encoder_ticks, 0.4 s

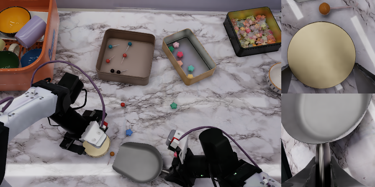R joints 35 69 16 9 -39 -8, 139 -81 31, 9 83 -56, 88 -33 -35, 15. L joints -18 100 56 -53 42 101, 228 149 28, -29 -59 -75, -90 43 1, 82. Camera -5 -1 849, 44 1 -90, 4 -100 1
2443,2838,2227,2149,1608,1955,15,1842,3184,2689,1442,2521,3192,82

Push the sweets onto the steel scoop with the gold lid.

2452,2842,2225,2152,1607,1958,12,1771,3185,2691,1440,2520,3193,42
